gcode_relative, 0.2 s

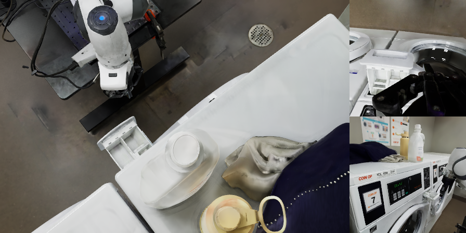R 363 -148 -199, 18 -6 -98, -6 100 -7, 0. Camera 772 -312 1065, -21 17 -96, 64 77 0

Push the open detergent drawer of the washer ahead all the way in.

G91 G1 X0.6 Y-19.9 Z-18.6 A-1.5 B-1.5 C-0.9 S0.4
